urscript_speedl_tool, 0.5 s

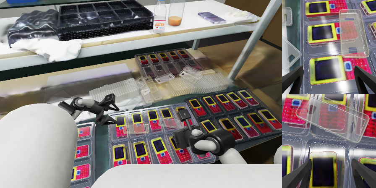R 177 582 308, -18 82 54, 95 1 31, 60. L -121 569 402, 76 65 4, 5 1 -100, 75. Base. Camera 652, 0 72 70, 100 0 0

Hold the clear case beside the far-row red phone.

speedl(in_tool([0.000, 0.000, 0.000, 0.00, 0.00, 0.00]), a=5) # right
rq_move(82) # right
speedl(in_tool([0.000, 0.000, 0.000, 0.00, 0.00, 0.00]), a=5) # left
rq_move(43) # left
set_base([-0.049, 0.001, 0.000])
